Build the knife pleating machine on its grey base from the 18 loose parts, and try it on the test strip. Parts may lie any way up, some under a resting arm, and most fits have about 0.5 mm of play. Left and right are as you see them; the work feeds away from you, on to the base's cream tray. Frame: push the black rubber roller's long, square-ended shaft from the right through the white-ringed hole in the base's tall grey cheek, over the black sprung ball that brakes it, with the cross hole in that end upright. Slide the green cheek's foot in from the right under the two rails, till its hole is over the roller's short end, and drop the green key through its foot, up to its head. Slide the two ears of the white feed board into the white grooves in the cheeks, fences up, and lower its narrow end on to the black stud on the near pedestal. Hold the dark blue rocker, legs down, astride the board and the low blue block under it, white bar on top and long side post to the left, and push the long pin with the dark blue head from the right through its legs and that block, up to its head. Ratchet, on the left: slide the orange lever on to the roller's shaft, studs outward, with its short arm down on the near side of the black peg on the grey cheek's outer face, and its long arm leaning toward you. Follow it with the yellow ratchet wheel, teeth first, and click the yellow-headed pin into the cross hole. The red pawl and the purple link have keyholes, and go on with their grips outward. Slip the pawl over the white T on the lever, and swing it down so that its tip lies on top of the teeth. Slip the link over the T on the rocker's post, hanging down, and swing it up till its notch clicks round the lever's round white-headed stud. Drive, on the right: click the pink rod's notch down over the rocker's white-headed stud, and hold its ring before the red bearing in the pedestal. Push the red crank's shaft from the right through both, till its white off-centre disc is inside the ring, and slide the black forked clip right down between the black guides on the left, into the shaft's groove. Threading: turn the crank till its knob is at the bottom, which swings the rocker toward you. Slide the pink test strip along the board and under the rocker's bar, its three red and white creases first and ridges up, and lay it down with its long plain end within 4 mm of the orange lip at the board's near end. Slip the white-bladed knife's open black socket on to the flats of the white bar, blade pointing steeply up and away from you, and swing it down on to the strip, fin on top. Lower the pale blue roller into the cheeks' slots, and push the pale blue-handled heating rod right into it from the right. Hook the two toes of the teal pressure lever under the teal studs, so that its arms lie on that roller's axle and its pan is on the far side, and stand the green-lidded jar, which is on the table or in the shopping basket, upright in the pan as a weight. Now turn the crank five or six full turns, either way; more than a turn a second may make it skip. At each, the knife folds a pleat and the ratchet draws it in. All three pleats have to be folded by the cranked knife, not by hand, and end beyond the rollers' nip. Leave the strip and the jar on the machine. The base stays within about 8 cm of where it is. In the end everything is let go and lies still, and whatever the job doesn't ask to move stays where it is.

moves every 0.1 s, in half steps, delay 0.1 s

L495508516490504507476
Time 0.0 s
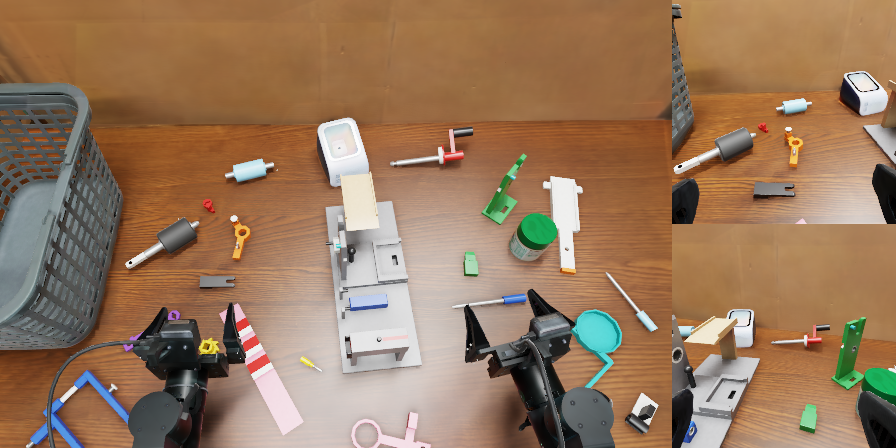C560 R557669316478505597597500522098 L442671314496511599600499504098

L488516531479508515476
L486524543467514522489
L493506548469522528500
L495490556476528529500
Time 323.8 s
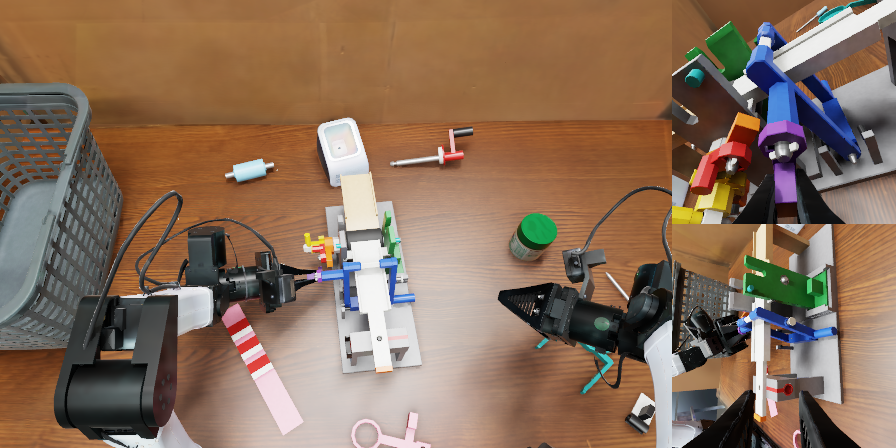C560 R558668316425547546554584503027 L486691336595523523509550414010

L498498500524496507490
L498498500524496507490
L498498500522498507490
L498498500522498507490
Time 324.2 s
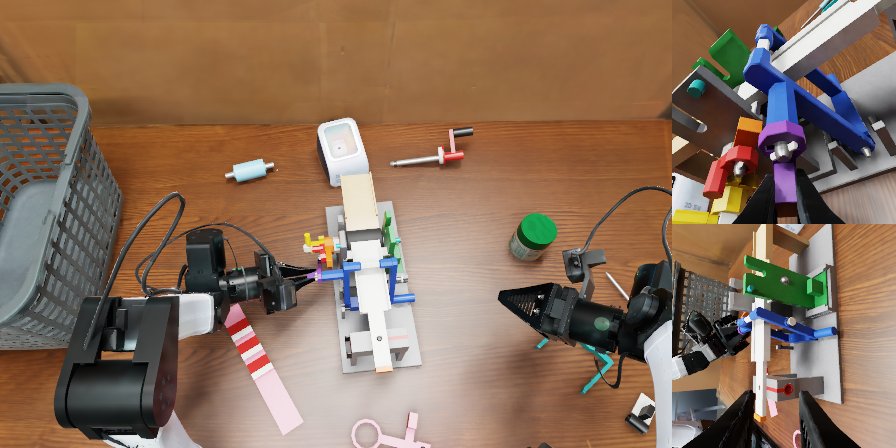C560 R558668316425547546554584503027 L486690337594522526508560420011

L498498500524498507490
L498498500526498505490
L498498500524498505490
L498502498514498503490
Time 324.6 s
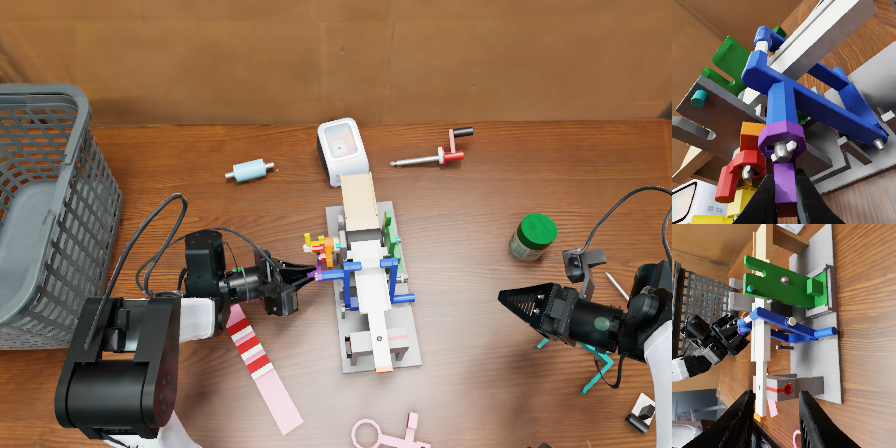C560 R558668316425547546554584503027 L486690337593520529507570429011

L498502496508498502490
L498504496
L498504496
L498504496
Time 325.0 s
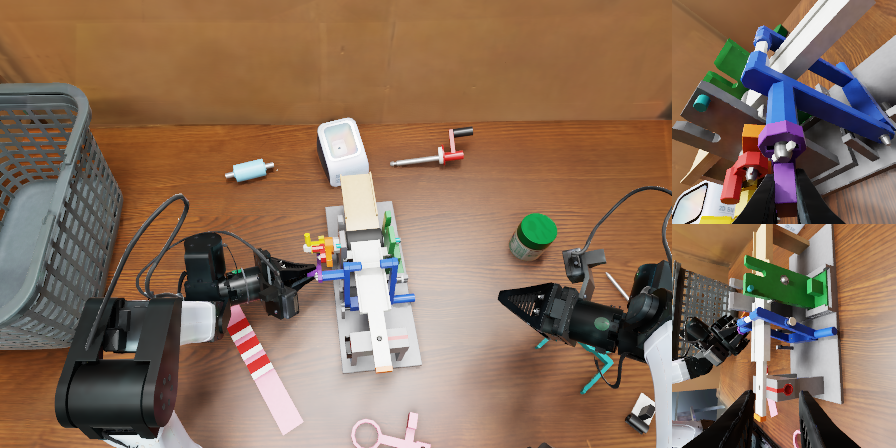C560 R558668316425547546554584503027 L486689337593519531507573432011

L498504496
L498504496
L498504496
L500504496
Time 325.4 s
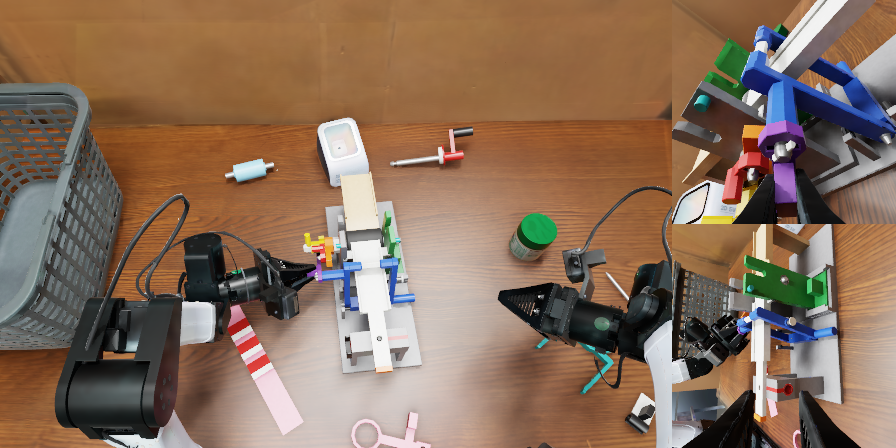C560 R558668316425547546554584503027 L486689337593519531507574433011

L498504496
L500504496
L500502498
hold
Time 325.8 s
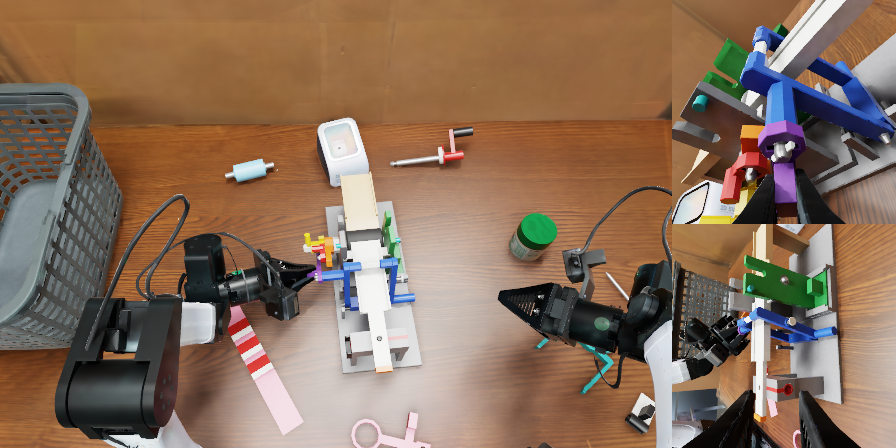C560 R558668316425547546554584503027 L486690337593519531507573433011

hold
L498502498502500502490
L496500500508500504490
L496500500510500503490
L498498500512500503490
L500498500514500503490
L500498502514498503490
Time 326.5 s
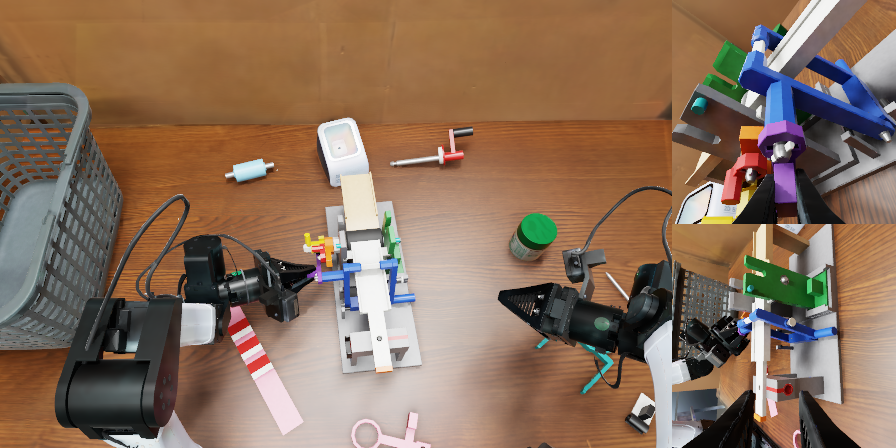C560 R558668316425547546554584503027 L485689337593519532506577436011

L498498502514498501490
L498500502512498501490
L500500502510500501490
L500500502510500501490
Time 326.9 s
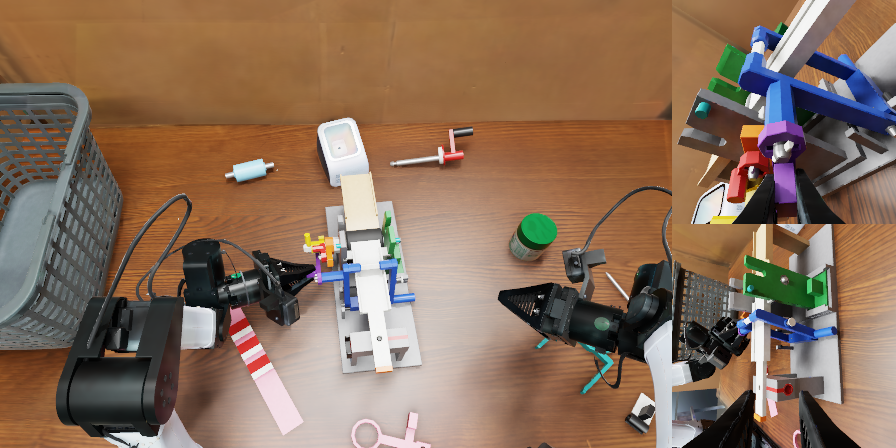C560 R558668316425547546554584503027 L485689337593517534506580441011

L500498504512500501490
L500498504512500503490
L500498504512500503490
L498498504514500503490
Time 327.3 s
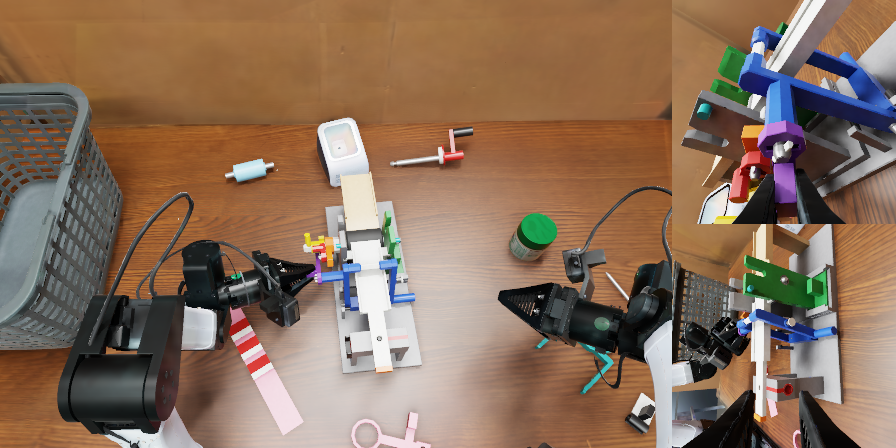C560 R558668316425547546554584503027 L485689337592516534506582444011

L498498504514500503490
L498498504512500503490
L500498504510500503490
L500498504510500503490
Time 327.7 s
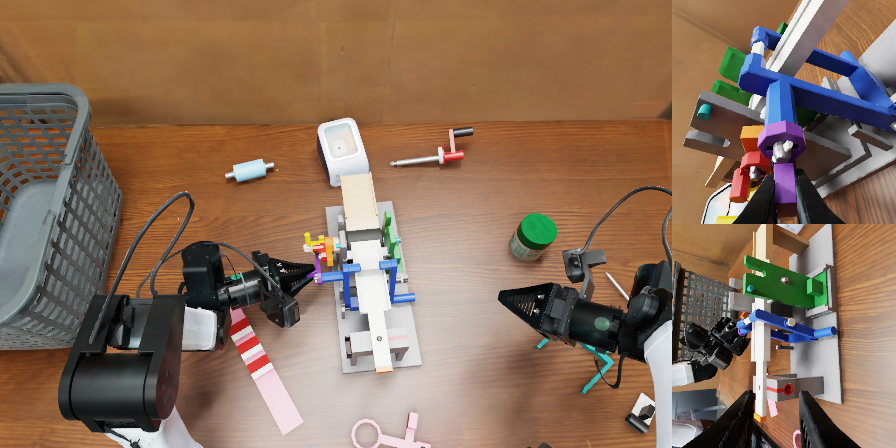C560 R558668316425547546554584503027 L485689337592516535506583445010

L500498504510500503490
L498498504510500503490
L498498504510500503490
L500498504508500502490
L500498504508500502490
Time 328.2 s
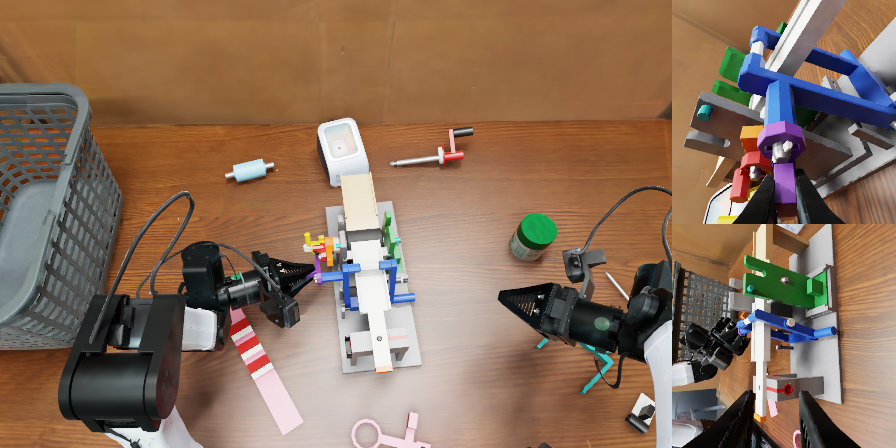C560 R558668316425547546554584503027 L485689337592516535506584446010

hold
hold
hold
hold
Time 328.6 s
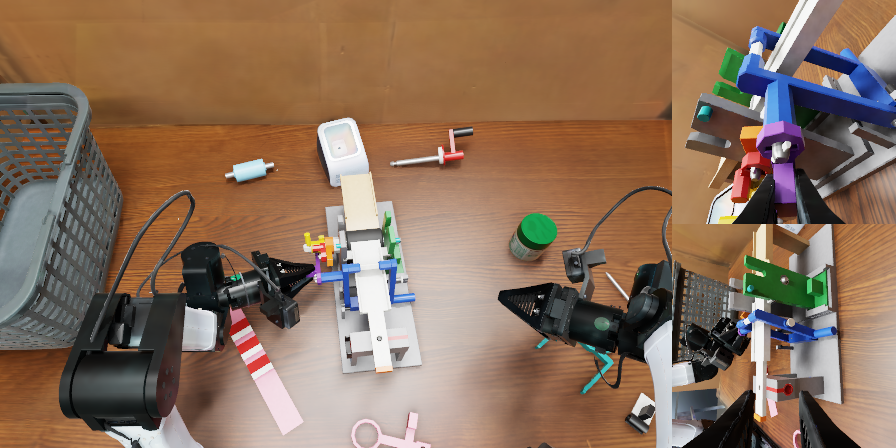C560 R558668316425547546554584503027 L485689337592515535506585447010

hold
L500500502502500500514
L500500500500500500514
L500502498494500498511
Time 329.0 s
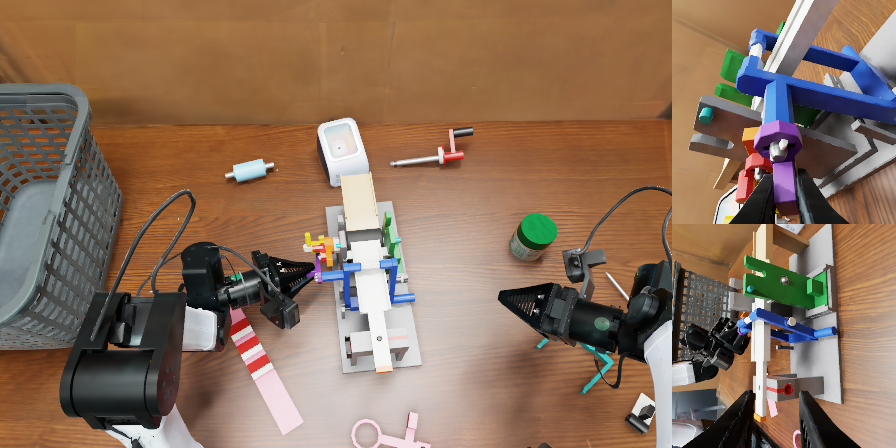C560 R558668316425547546554584503027 L485689338592515536504589454023

L502504496486500495500
L502502494484500495500
L502504494482500493500
L502504494480500493500
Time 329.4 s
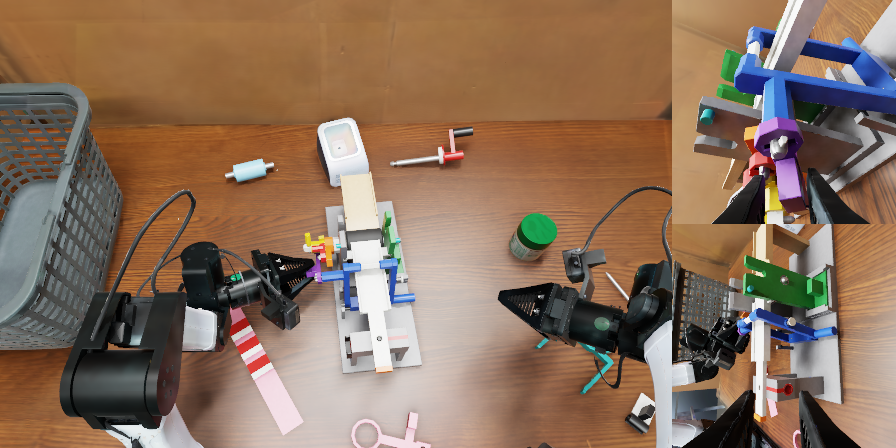C560 R558668316425547546554584503027 L485689338592515536503590456023

L502502494482500493500
L502502494484500493500
L502500494486500495500
L502500494490502497500
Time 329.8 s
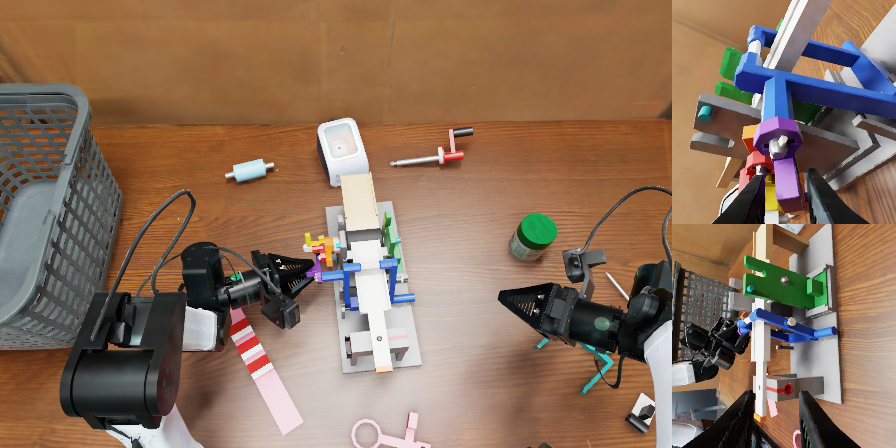C560 R558668316425547546554584503027 L485689338592515536505587451023

L502500496494502498500
L502496496
L502496498
L502496498
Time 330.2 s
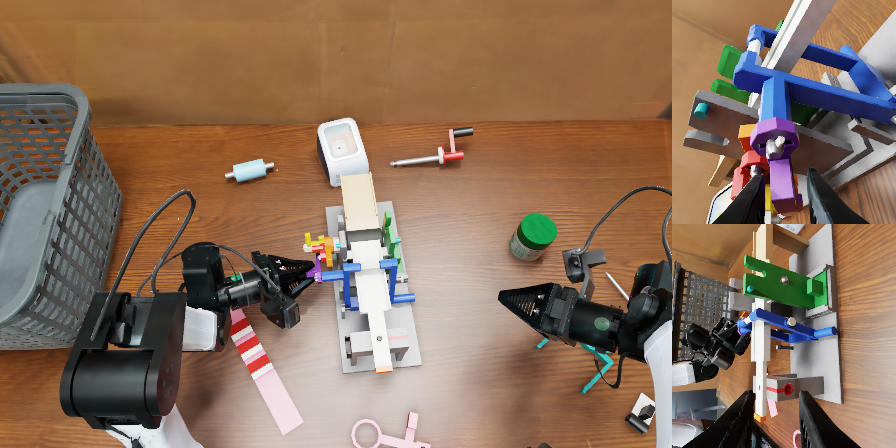C560 R558668316425547546554584503027 L485690338592516535506585448023

hold
hold
hold
hold
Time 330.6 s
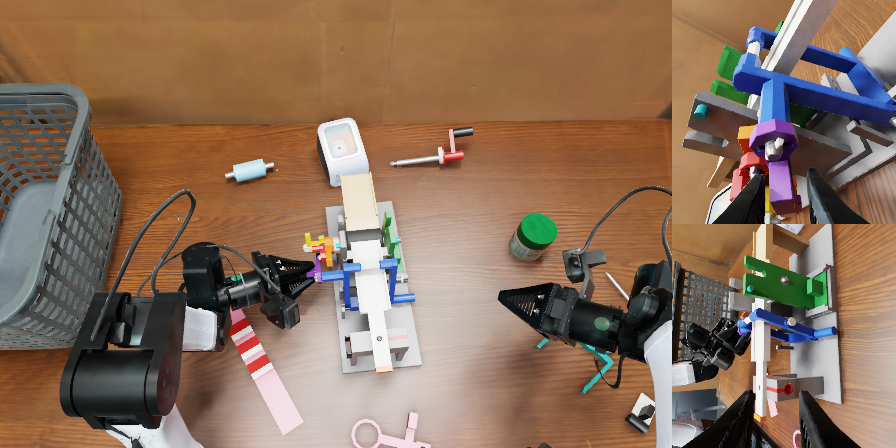C560 R558668316425547546554584503027 L485690337592516535506585447023

hold
hold
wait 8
R492504492508486498505 L476496493
R485510485516472493505 L453492484
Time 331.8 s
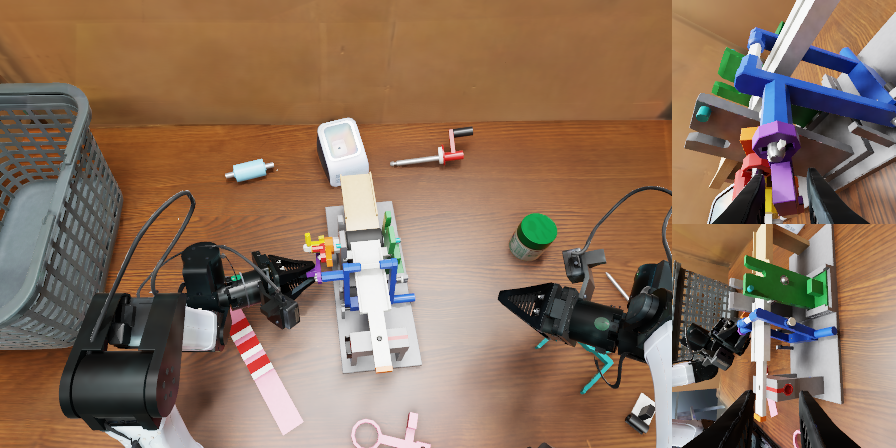C560 R558668315424547545554584504029 L485690337593516534505584446024

R483514483524460491500 L443488483
R485510487535454486500 L443486483510500499500
R483506489543450484500 L461488482496496494500
R481506487545450482500 L475484483481492489500
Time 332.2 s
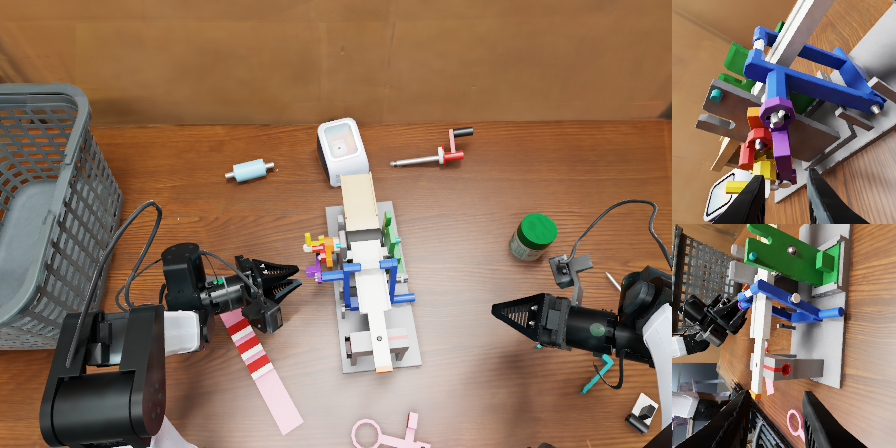C560 R555671311417546532553583518031 L477687335592516536506584446024

R481510485545448482500 L483488481465488484500
R483512483541448482500 L483492481453484480500
R485516481539448484500 L481494483447482479500
R485516481539448484500 L479494485445480479500
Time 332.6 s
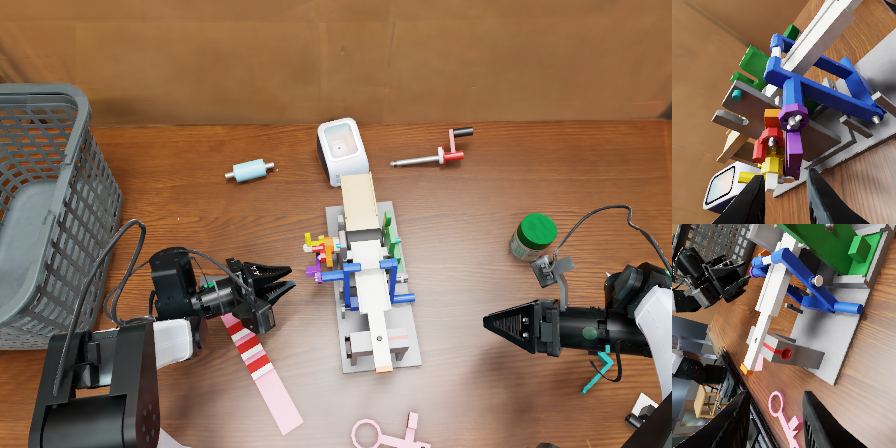C560 R551673308413546519549576543031 L475684332591515538514575435024

R485518479537448484500 L479496487443480479500
R485518479537448484500 L479498489443478479500
R485518477535450484500 L477498491443478481500
R485518477533450486500 L477500491443476481500
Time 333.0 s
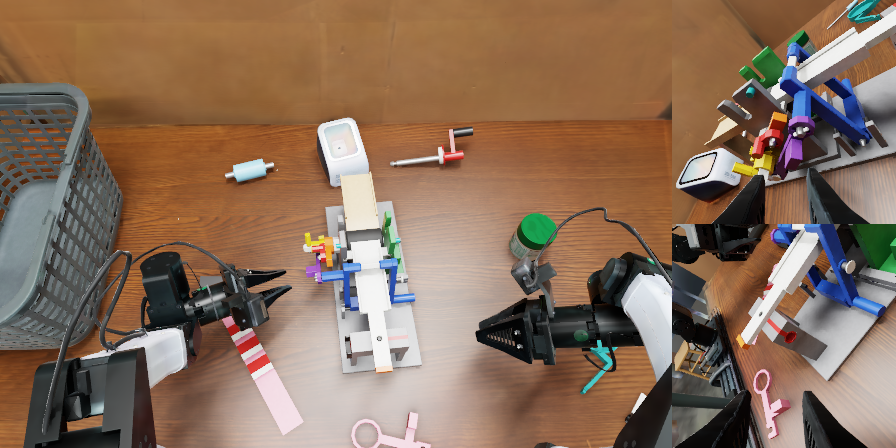C560 R548676305413549506540564566031 L474681329590516540526554420024

R485518475529450486500 L476500493447476481500
R485520475529450486500 L476500493445476481500
R487518477529450486500 L476502493443476481500
R487518477529450486500 L478498495447476481500
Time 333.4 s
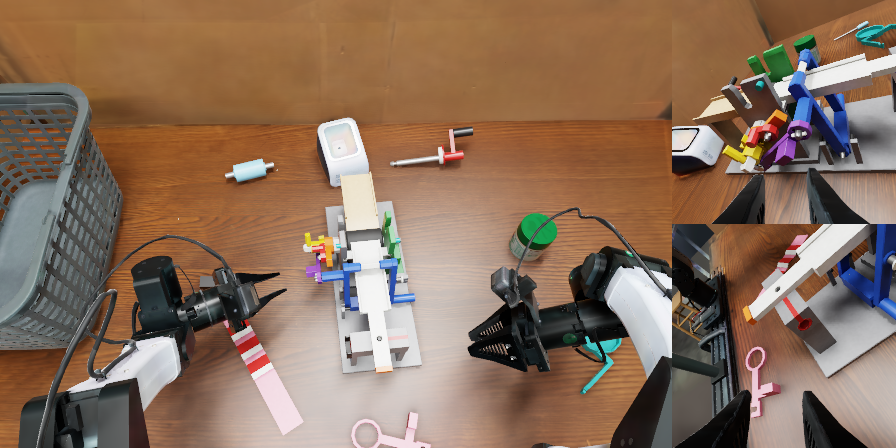C560 R545678301416554492525551582031 L472679327588519543537530412024

R489520479529450486500 L476496497449476483500
R489520477527450487500 L476498495447476481500
R489520479529450486500 L476496499451476483500
R489520481529450486500 L476492501453476482500
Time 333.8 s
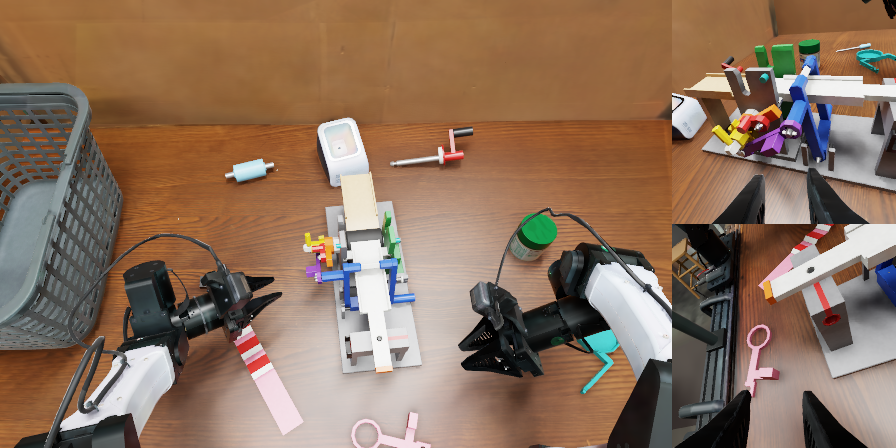C560 R542681296422560480506540592031 L470677325586522545546504411024

R489520481529452486500 L474490501453476482500
R489518481529452486500 L474488505453476484500
R491516478531452486500 L472482509455478484500
R491516476531452486500 L472480509457478486500
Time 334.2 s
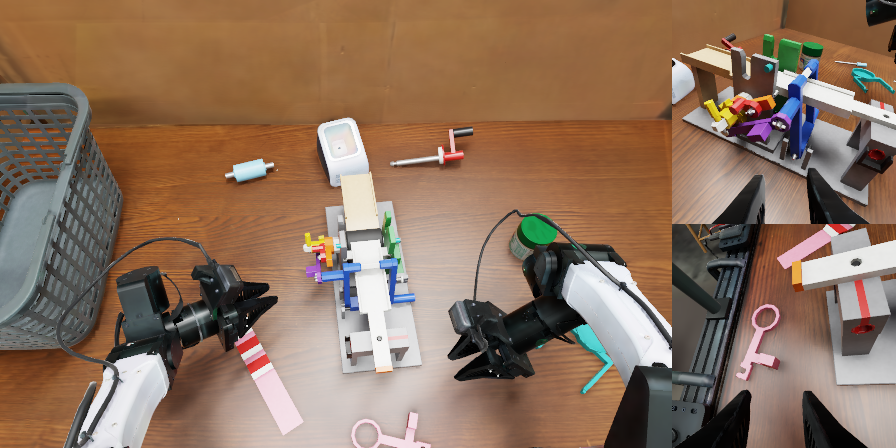C560 R539684293432567470485527595031 L469676322585527546552476418024

R491516476529452486500 L472480509459476486500
R491518474527452487500 L474482507459476486500
R493520472525454487500 L472482507457476486500
R493520472525454487500 L472482507457478484500
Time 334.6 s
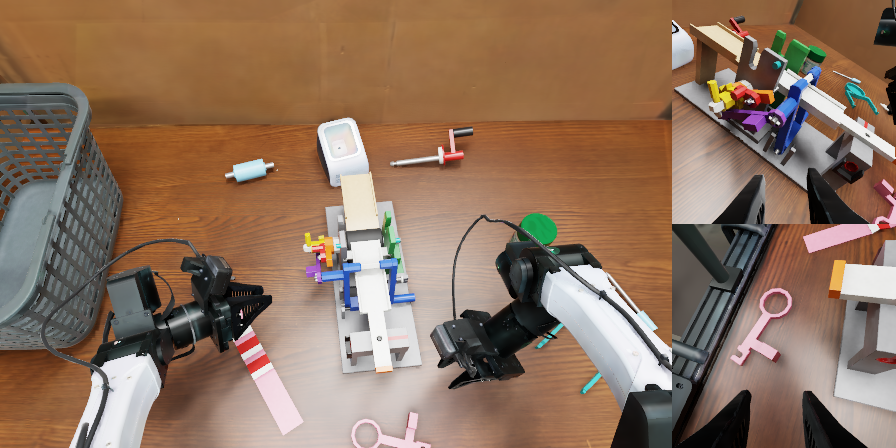C560 R536686291443575466463514592031 L467673320583531546556453432024

R492522468525454485500 L472480507459478486500
R494524468523454485500 L472482507459478486500
R494524468523454485500 L474482505459478486500
R496524470523456485500 L472482505459478486500
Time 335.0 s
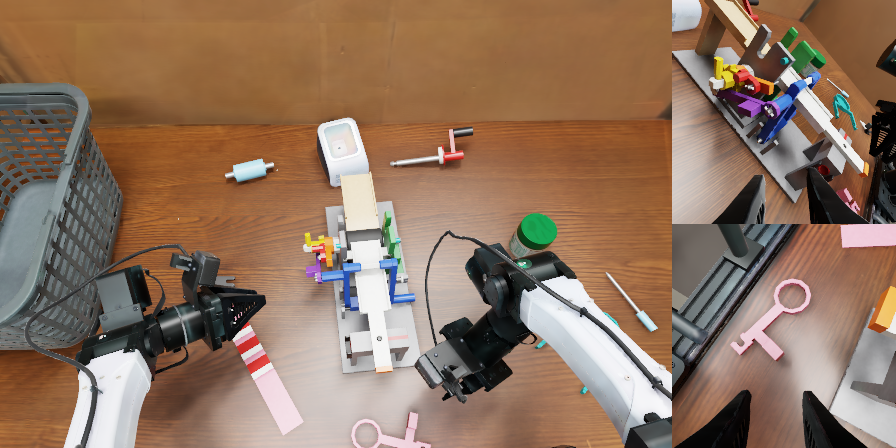C560 R533688287456582464443505582031 L465671318582535545555433451024

R496522470525456485500 L474482505459478486500
R497522472525456485500 L472482507461478488500
R499524474525456485500 L476488509474482493500
R499524476523456483500 L481494513486488499500
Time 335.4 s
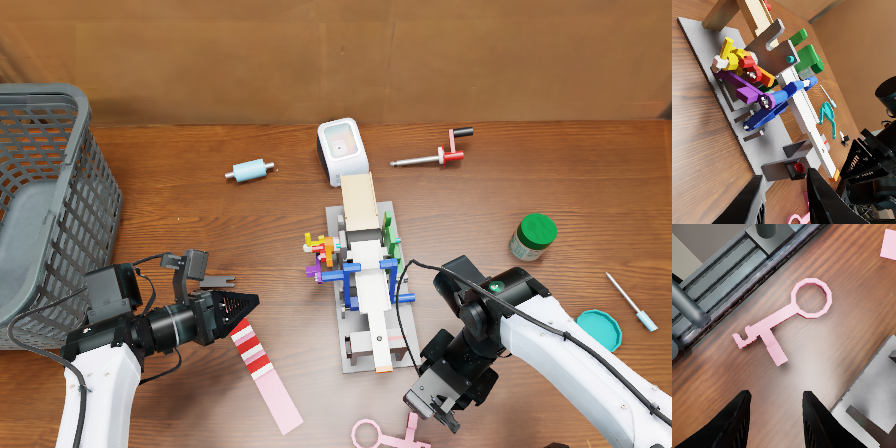C560 R530691283469589467425498566031 L463668317581538544553421470024

R499524476525456483500 L485498513492492500500
R499524478525456485500 L485498513496492500500
R503522480525460485500 L485500513496494500500
R503520484523466485500 L487500511496494502500
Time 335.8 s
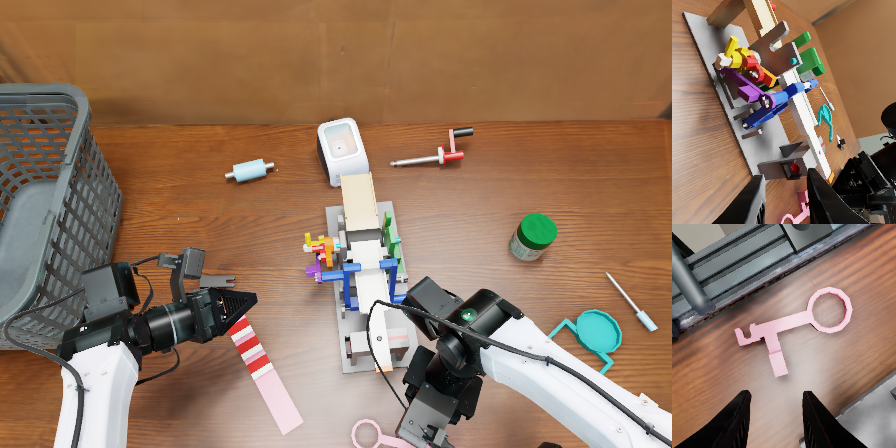C560 R527693279481594472411496546031 L462668317581538545553420473024

R505518488519470487500 L489500511
R510514493513482489500 L492504506
R508512494514482491500 L496506504
R504512492516480491500 L498504502
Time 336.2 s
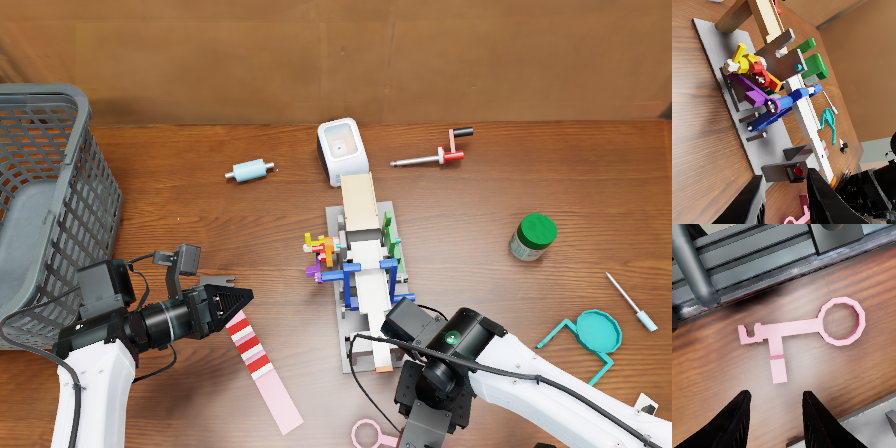C560 R526695277488597477406497534031 L461668318579540546555420475024

R501514490518476491500
R506514492516478491500
R510510495512486491500
R510508499508492494500
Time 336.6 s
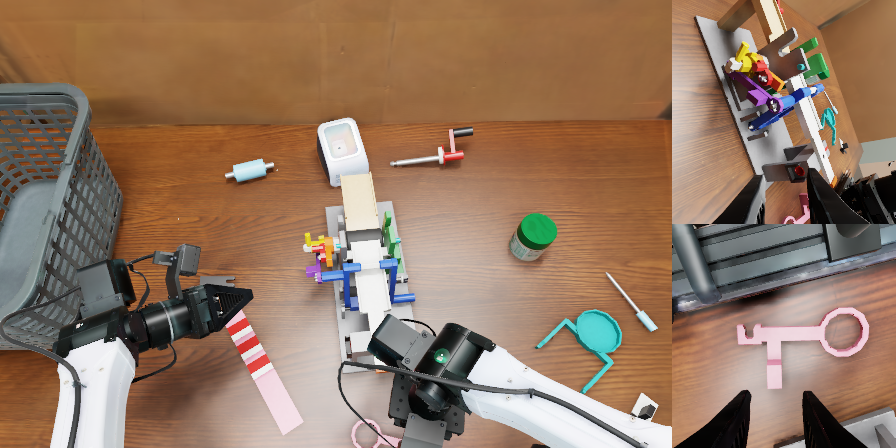C560 R525696275492598481403497524031 L461668319579540546555420475024

R510506501506496496500
R508506502506496496500
R508506500504496496500
R508506500504496496500
